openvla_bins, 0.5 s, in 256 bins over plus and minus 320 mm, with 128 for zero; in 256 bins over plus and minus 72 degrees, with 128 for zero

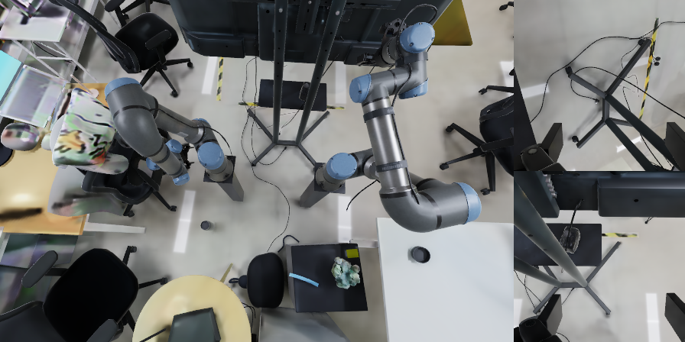R 463 -432 924, 7 -22 97, 100 6 -6, 87. L -393 -100 1408, 40 -20 90, 3 -97 -23, 88. Camera 2055, -5 -29 -96

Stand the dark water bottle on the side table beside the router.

128 128 128 128 128 128 254 125 167 138 125 121 85 255
